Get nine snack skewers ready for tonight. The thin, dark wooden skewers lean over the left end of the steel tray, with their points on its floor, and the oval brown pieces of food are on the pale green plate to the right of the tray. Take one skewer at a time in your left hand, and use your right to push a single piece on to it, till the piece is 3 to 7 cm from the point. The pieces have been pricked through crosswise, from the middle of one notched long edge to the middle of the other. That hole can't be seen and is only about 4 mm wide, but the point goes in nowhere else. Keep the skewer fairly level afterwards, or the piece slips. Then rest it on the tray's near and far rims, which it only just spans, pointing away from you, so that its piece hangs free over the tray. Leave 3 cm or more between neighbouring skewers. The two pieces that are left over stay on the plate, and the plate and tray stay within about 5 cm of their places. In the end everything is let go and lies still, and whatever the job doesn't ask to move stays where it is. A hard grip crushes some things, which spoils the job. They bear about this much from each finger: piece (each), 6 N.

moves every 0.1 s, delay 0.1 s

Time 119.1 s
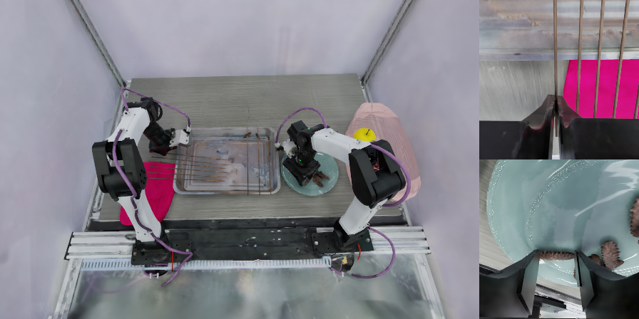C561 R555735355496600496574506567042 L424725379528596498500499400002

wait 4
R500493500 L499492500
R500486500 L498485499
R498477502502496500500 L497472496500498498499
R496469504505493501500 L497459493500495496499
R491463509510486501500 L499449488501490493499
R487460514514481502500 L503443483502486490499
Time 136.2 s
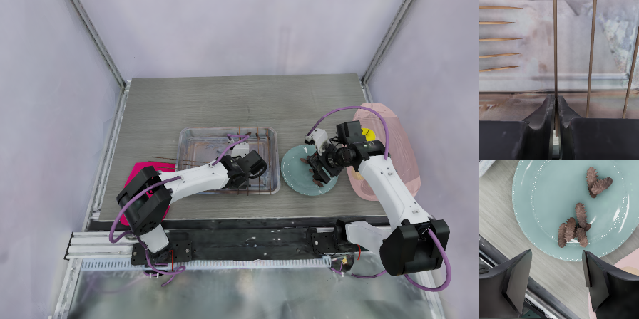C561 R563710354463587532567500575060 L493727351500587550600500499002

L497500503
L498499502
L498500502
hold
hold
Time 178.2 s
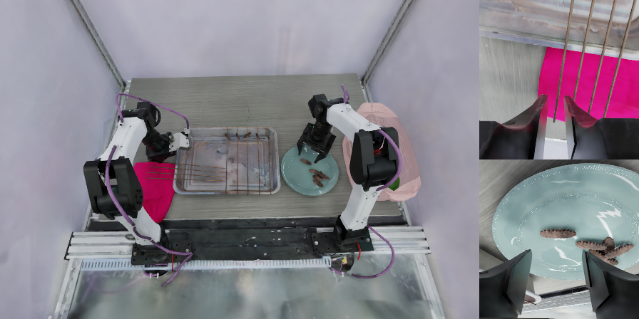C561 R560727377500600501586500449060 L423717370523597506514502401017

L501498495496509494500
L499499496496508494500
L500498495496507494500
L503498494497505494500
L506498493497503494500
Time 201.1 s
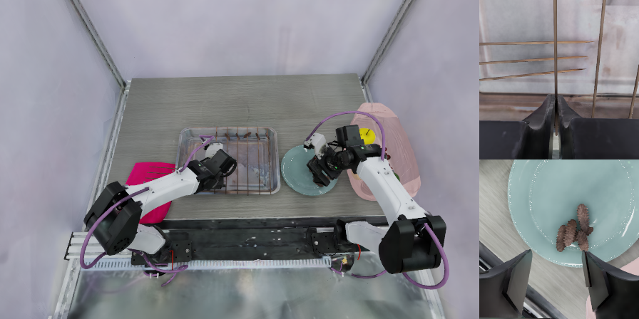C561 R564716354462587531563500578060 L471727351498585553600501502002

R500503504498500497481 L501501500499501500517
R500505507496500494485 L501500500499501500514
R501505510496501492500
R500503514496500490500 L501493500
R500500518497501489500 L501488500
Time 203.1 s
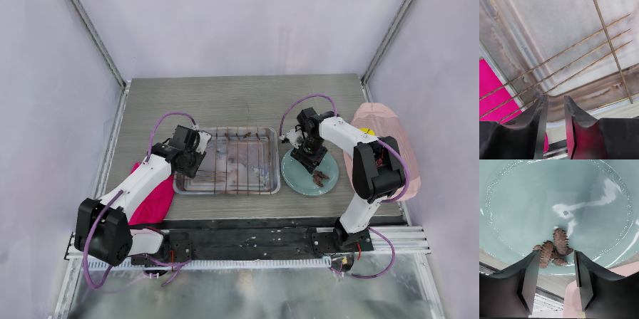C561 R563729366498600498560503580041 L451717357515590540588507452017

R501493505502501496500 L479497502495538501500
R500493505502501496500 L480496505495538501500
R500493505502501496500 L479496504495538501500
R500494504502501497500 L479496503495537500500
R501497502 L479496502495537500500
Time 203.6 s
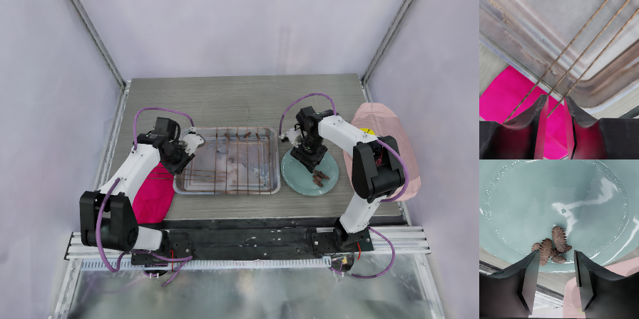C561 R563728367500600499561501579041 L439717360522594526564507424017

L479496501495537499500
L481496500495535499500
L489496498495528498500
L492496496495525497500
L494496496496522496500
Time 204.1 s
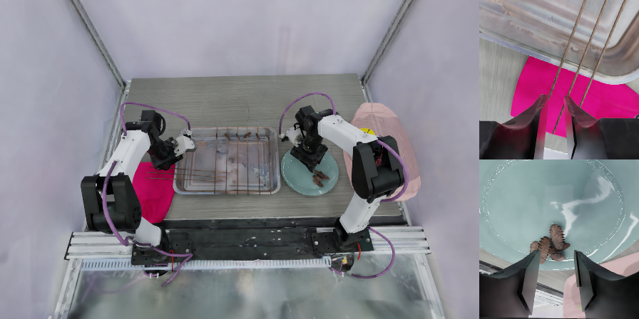C561 R563727367502600499562499579041 L429718363524596513534504406017

L493495496496519496500
L494496496496517496500
L499495496497513496500
L500496495496512496500
L499496495496510496500
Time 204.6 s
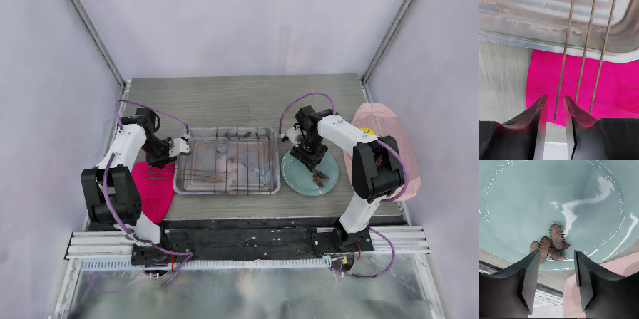C561 R563727367502600500562499579041 L425718364524597506516502401017

L496496496496510496500
L495496496496510496500
L497496495497508496500
L501495494497506496500
L503495493497504496500
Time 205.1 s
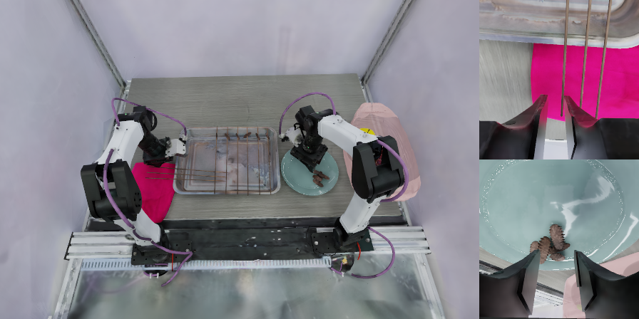C561 R563727367502600500562499579041 L422718365525597502506501400017

L504495493497502496500
L504496493497501496500
L504496493497501496500
L504496494498501496500
L504497496498500497500
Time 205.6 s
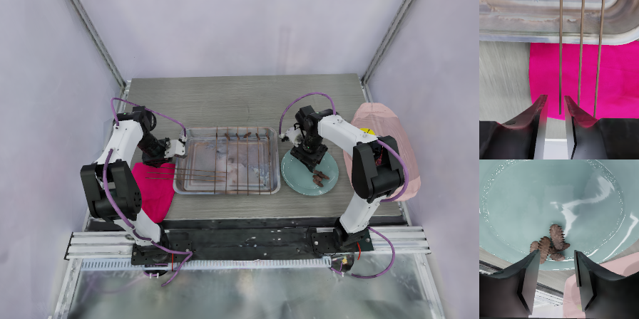C561 R563727367502600500562499579041 L422717364525597500503500400017

L504499498
L503500499
L502500500
hold
hold
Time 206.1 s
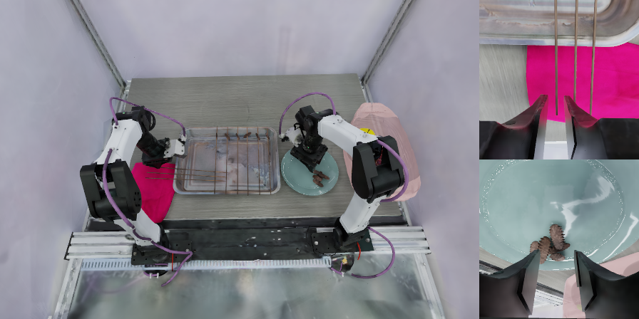C561 R563727367502600500562499579041 L423717363528596499503498400017

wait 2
R499507499500500500491
R499512498500500501491
R499513497500500501493
R500516497
R499516498
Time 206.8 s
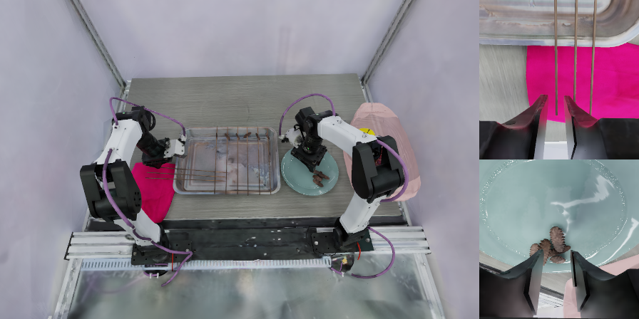C561 R563729366502600500562499579033 L423717363528596499503498400017

R498517500
R499515499
R499515499
R499515498
R499516498
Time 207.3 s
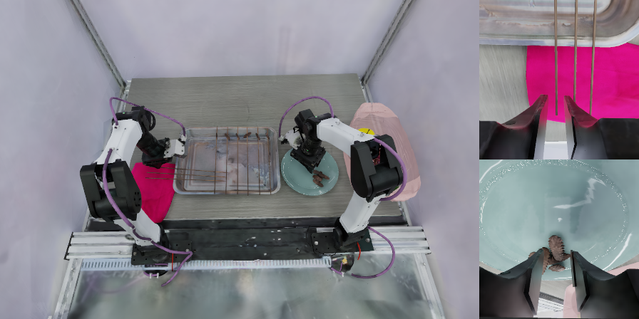C561 R563732367501600501562499579033 L423717363528596499503498400017

R499515498
R499512498
R499509498
R500508497
R500508496
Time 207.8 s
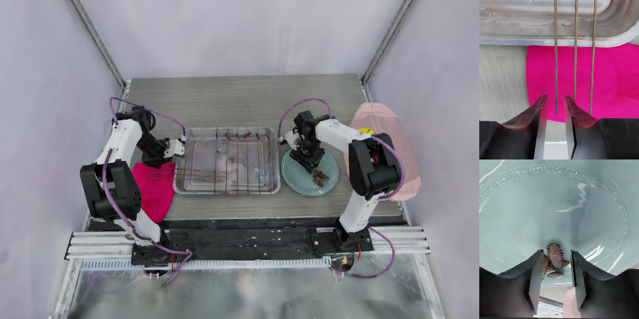C561 R563734367501600501562498579033 L423717363528596499503498400017

R500507496
R500504497
hold
hold
hold
R499501500500500500484
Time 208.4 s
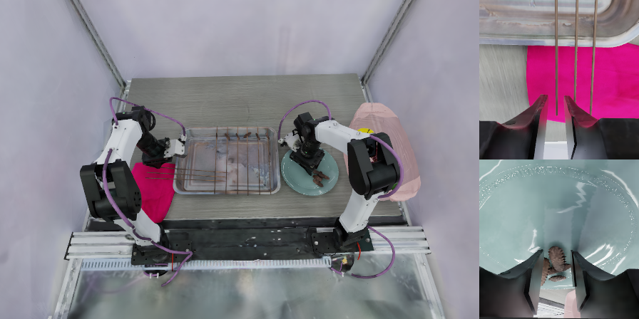C561 R563736367502600500562499579033 L423717364528596499504498400017

R499501500500500500484
R499501500500500500488
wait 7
R499497499
R499494500
R497487501
R495481502
R492474505
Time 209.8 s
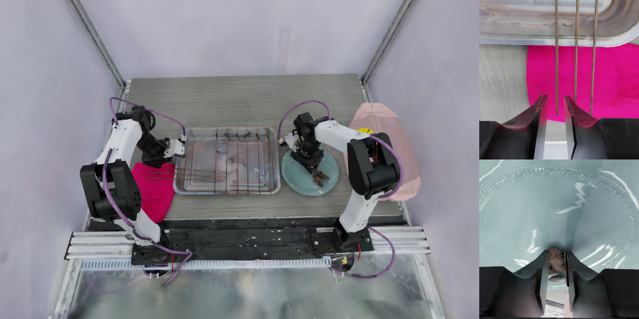C561 R563736366502600500561499579019 L423717364528596499504498400017

R490468510501502500500
R492469511502508500500
R495474508501513500500
R498482503499519499500
R500486502499524499500
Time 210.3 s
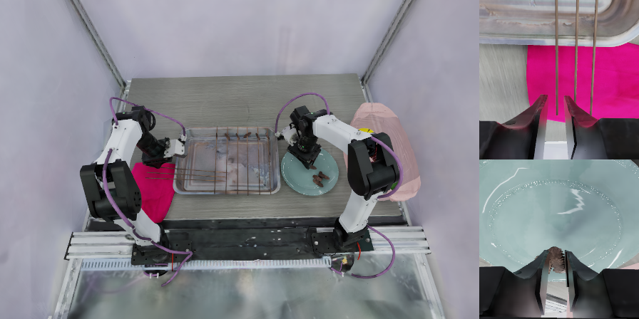C561 R559730369500600501565499576019 L423717364528596499504498400017

R500487503500528499500
R501487504501529499500
R500486505501530499500
R501487507501531499500
R502487507501532499500
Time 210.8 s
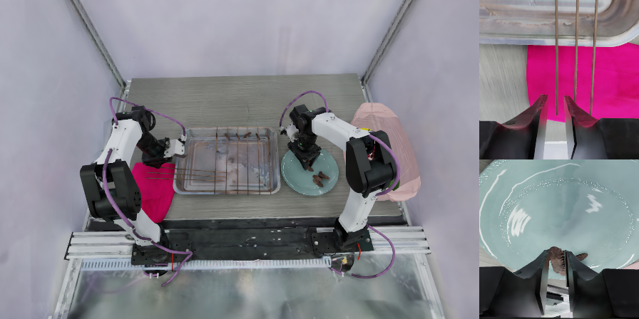C561 R557729368501600499583500555019 L423717364528596499504498400017

R502487507502532500500
R503489506502529499500
R502491507502526499500
R503497507502520499500
R503503507502514499500
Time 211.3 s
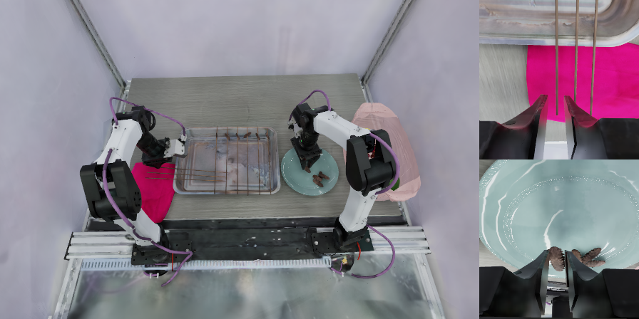C561 R556730368501600498596500527019 L423717364528596499504498400017

R505502507502509499500
R505504506502506499500
R506505504502504499500
R507506504502504499500
R507505504501503499500
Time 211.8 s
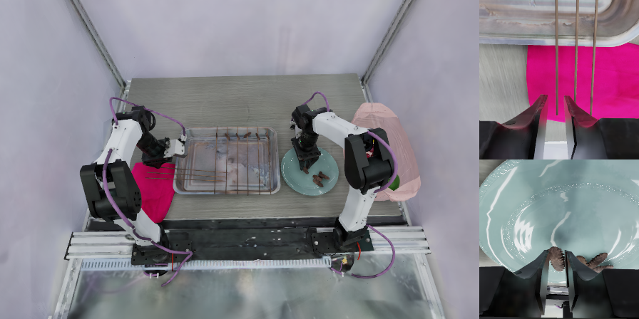C561 R556733368501600498598500520019 L423717364528596499504498400017

R507504505502503499500
R506504506502503499500
R507504505502503499500
R507501505502503499500
R507499505501503499500
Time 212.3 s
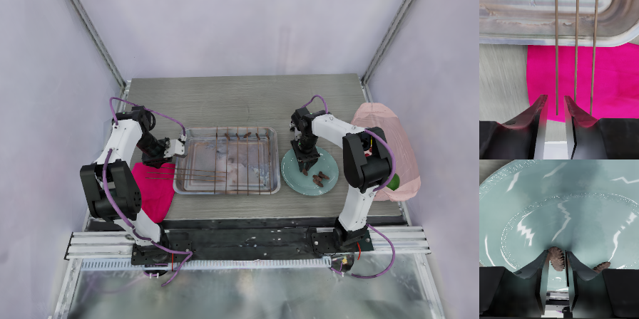C561 R556736368501600498598500519019 L423717364528596499504498400017

R507499505501503499500
R507499505501503499500
R507499505502503499500
R507499505502503499500
R507499505502503499500
R507499505502503499500
R507499505501503499513
R507499505501503499513
R507499505502503499510
R510500505502502497500
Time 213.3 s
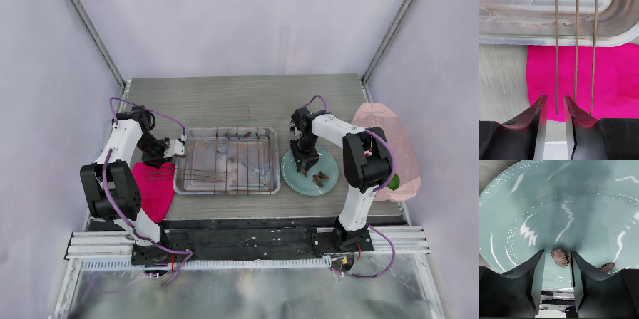C561 R554735368498600497598503518030 L423717364528596499504498400017

R511500505502502496500
R511500505502502496500
R511493505502501496500
R511487505502501496500
R511482505502496496500
R511477506502492496500
R510476507503484497500
R509475509504478497500
R509477508504474498500
R508477508504471498500
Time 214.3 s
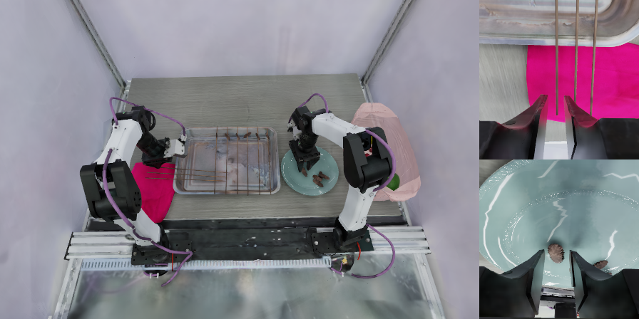C561 R556734368499600496595503530030 L423717364528596499504498400017

R506477509505470498500
R506476510505469498500
R506476510506469498500
R506476509506469499500
R506476509506469499530
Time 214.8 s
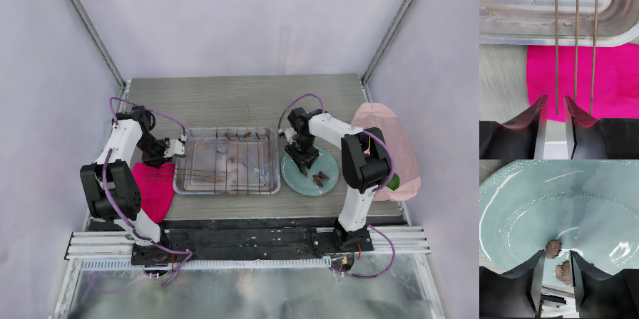C561 R556734367500600494580504560030 L423717364528596499504498400017

R505476507506469499530
R506477505505469499522
R506479502505469499500
R507481500504469498500
R508483498503469498500
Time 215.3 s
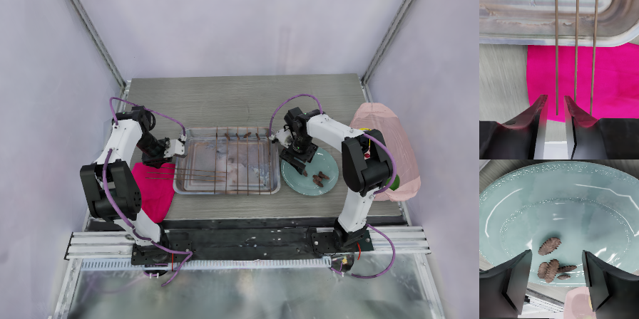C561 R555732368499600497555503584060 L423717364528596499504498400017

R507484499504469498500
R508484499504470498500
R507483499504470498500
R506483502504469499500
R505484502504469499500
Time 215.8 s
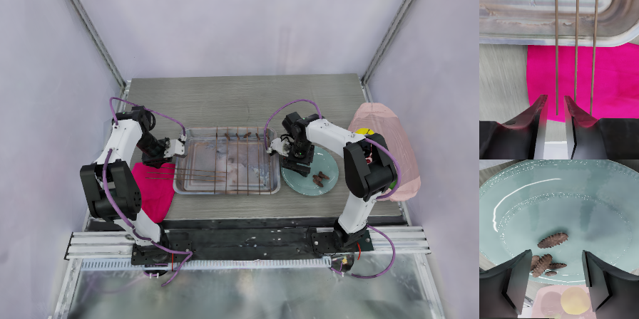C561 R556731366501600496523503597060 L423717364528596499504498400017

R506485501504469499500
R505485501504472499500
R505485503505475499500
R505485505505483499500
R505485505504489499500
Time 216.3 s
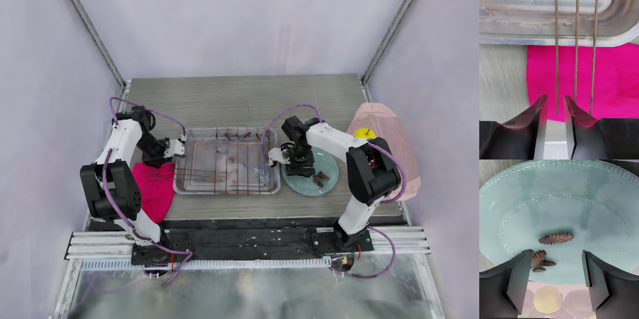C561 R556731365501600496492504600060 L423717364528596499504498400017

R505485505504494499500
R505486505504496499500
R504486505505498499500
R504485505505498499500
R504487505504499499500
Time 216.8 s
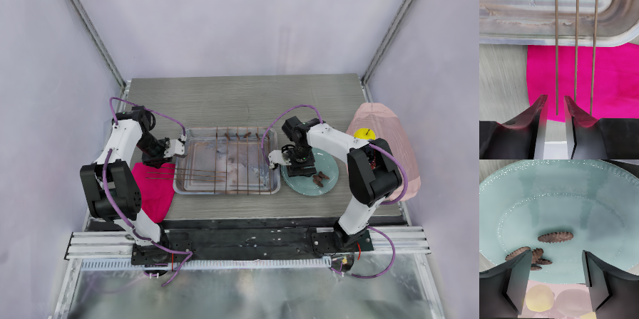C561 R556730365501600497485503599060 L423717364528596499504498400017

R503490503
R503495501
R502497500
R501498501
R499498502
